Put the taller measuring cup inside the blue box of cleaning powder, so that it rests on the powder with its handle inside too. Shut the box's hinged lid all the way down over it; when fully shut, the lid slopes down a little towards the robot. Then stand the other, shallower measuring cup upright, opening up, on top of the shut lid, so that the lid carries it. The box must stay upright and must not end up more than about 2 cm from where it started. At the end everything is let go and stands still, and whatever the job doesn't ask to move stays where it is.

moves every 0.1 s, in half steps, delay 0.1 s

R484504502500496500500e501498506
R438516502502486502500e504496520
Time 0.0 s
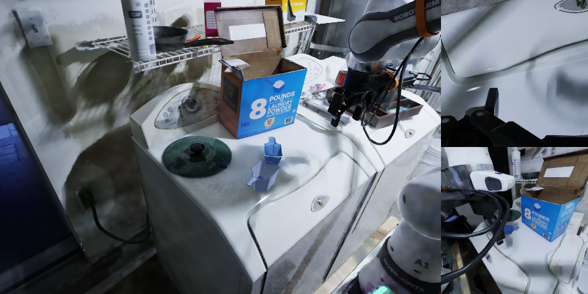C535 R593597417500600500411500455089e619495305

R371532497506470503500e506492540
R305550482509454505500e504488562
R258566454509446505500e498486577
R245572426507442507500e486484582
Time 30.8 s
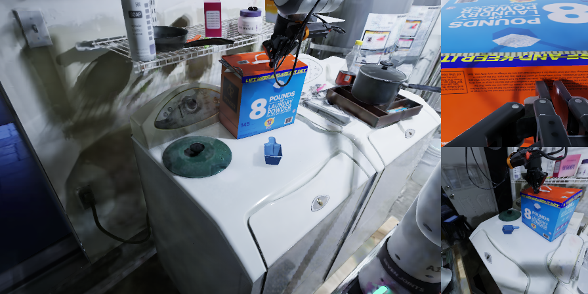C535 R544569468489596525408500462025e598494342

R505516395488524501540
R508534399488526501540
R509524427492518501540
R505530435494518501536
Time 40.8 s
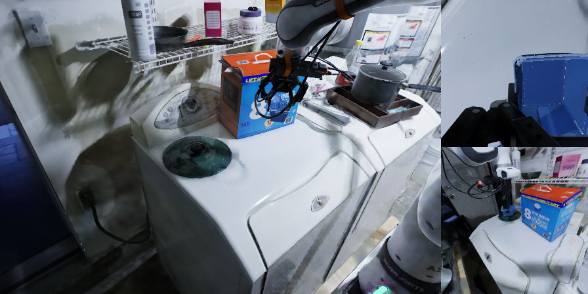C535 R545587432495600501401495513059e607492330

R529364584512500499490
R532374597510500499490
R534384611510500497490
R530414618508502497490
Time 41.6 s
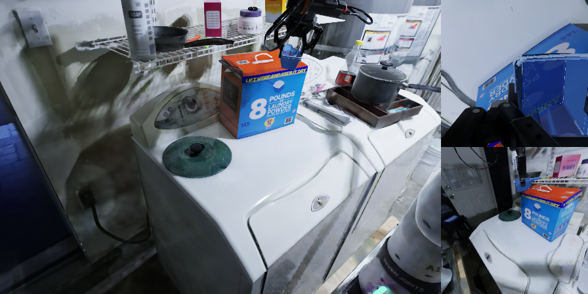C535 R553556455491599508401490513059e603493337

R511494605502502496490
R516492615
R514496597
R516498601502500498490
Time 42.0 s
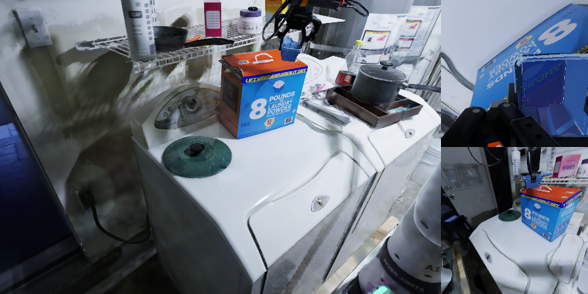C535 R555554466491599509401490513059e598494345

R517498607
R520498619504502498490
R518502601
R517510605
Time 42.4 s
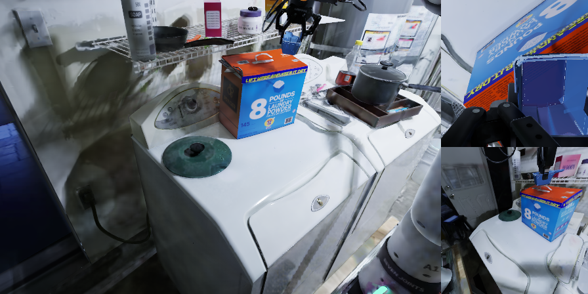C535 R558552478490599510401489513059e592498355

R517516609502500498490
R518518615
R519536603
R513550587
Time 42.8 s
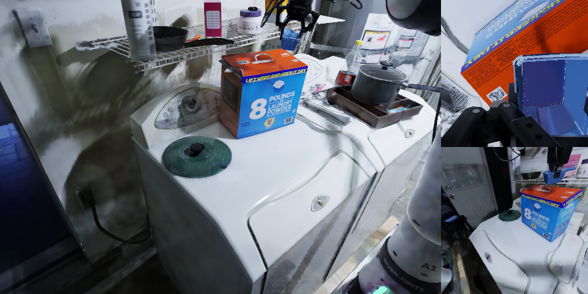C535 R559553489489599510401488512059e589503364

R507558570
R506554556
R505546548
R506540542
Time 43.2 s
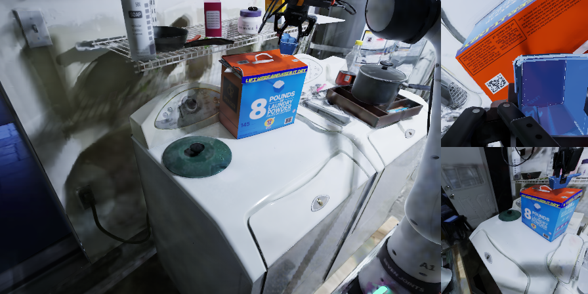C535 R559559493491599508401490512059e587507369

R508536539506504499490
R508534537506504499490
R508536537506504499490
R508540535506504501490
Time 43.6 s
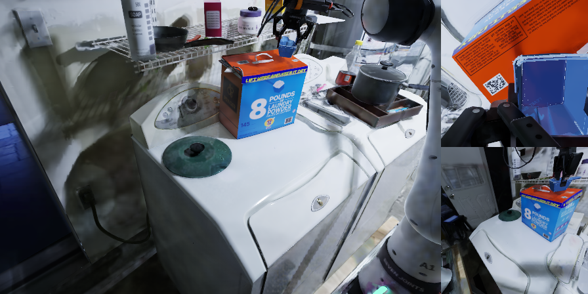C535 R559561494491599508401490512059e586508370

R507538533506504501490
R509536531506504501490
R509530529506502501490
R509526527
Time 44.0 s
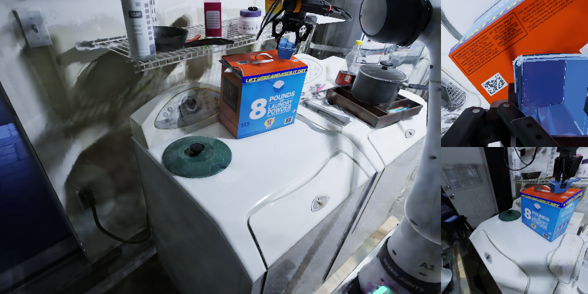C535 R559562495491599509401490512059e586508371

R509524525
R509524525
R508522521
R506516516
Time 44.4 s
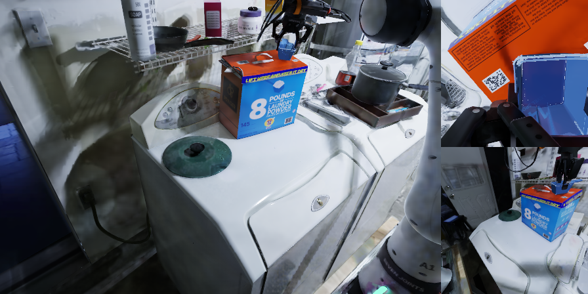C535 R560564497491599511401489512059e586508371

R501508508
R498504504
R498504502
R498504500
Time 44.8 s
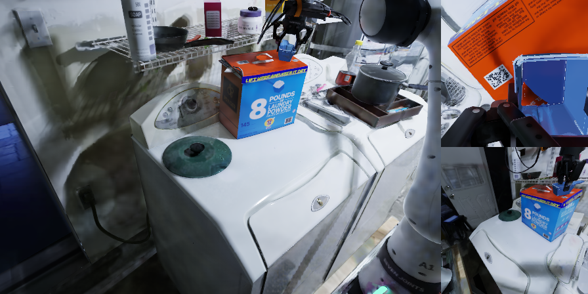C535 R560565498490599512401489512059e586508371

R498504500
R498504500
R498504500
R498504500
R498504500
R498504500
R498504500
R498504500500500498526
R498504500500500498526
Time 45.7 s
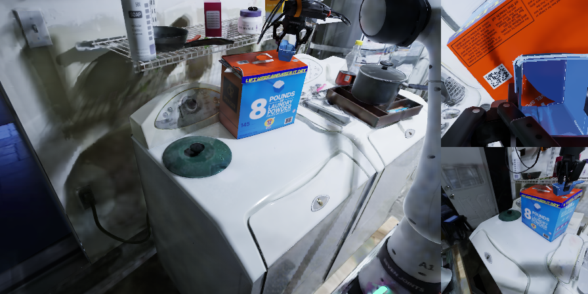C535 R560565498490599512401489512059e586509372

R498504500500500498526
R502500500500502498520
R508490499500502498510
R510480497
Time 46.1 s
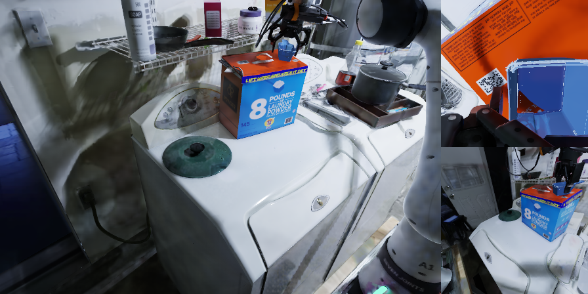C535 R559568499490599511401489512085e586509372

R510478497
R510480495
R507486493
R503492492
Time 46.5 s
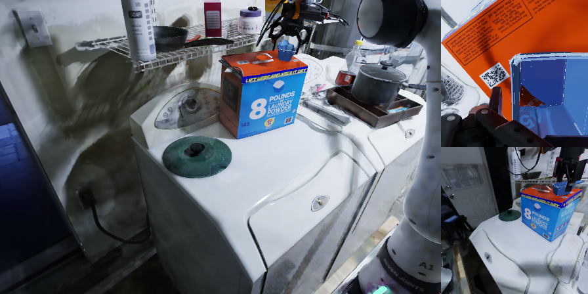C535 R560566499491599513401489512084e586509372

R501498492
R499502492
R499502494
R501468494
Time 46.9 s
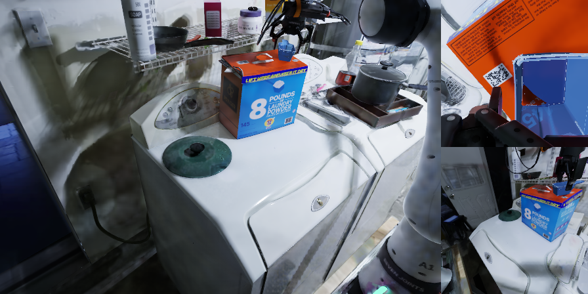C535 R560565498491599511401489513084e586509372

R505434491
R512396483
R518372476
R525364467
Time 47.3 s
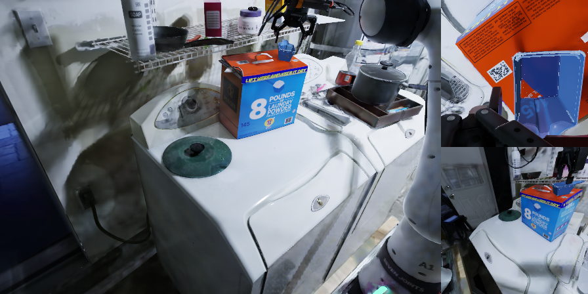C535 R561554495491599511401490513084e587508371

R529366465
R520410478
R511454493
R503490506
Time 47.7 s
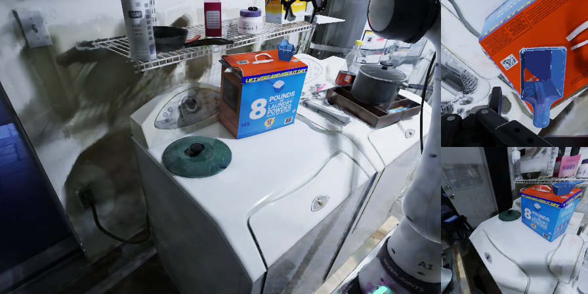C535 R565536489491599511401489513084e589507370

R497510510
R497512512
R497512512
R497508512
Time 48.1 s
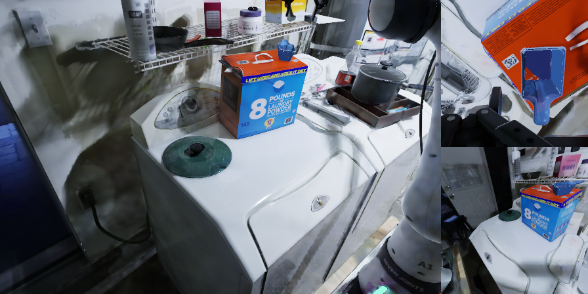C535 R565537489491599511401490513084e589507370

R497504510
R497500508
R497496506
R496496502
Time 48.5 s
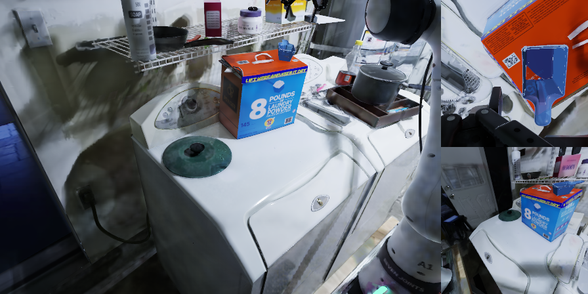C535 R565537491492599511401490513084e589508371

R498498500
R498500500
hold
hold
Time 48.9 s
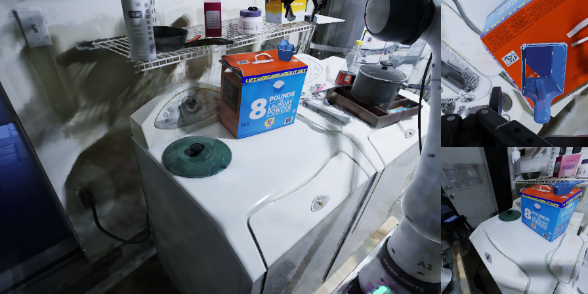C535 R565537491492599511401490513084e589508371

hold
hold
hold
hold
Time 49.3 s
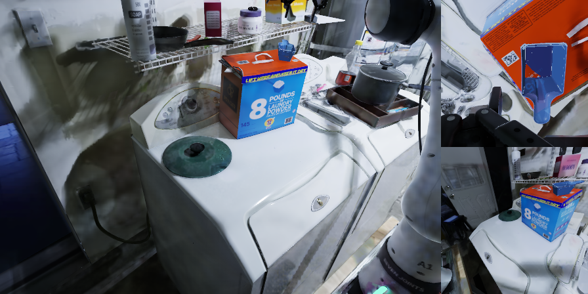C535 R565537491492599511401490513084e589508371

hold
hold
hold
hold
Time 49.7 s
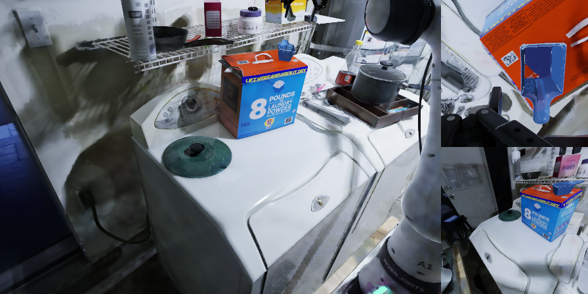C535 R565537491491599511401490513084e589508371

hold
hold
hold
hold
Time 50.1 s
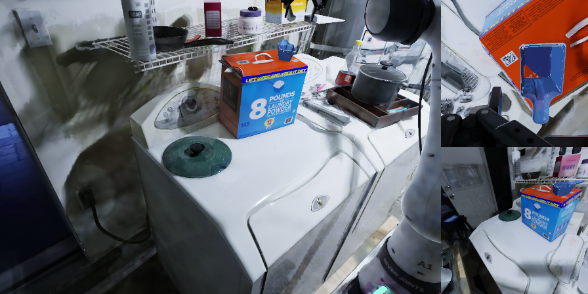C535 R565537491491599511401490513084e589508371

done
